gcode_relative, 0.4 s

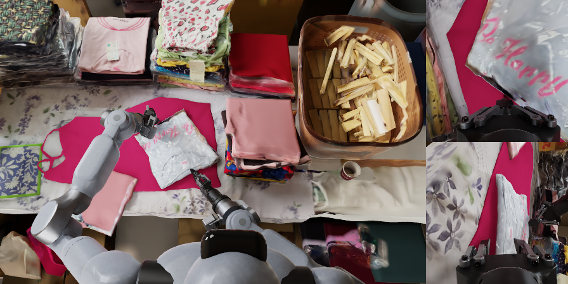R 421 105 30, 71 57 -41, 32 26 91, 44. L 650 258 15, 51 -26 -82, -73 37 -57, 0. Camera -14 29 1248, 42 1 -91, 3 -100 1

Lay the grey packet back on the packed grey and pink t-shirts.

T1 G91 G1 X8.4 Y6.3 Z-0.4 A0.0 B0.0 C0.0 S43.7
T2 G91 G1 X0.3 Y0.3 Z0.1
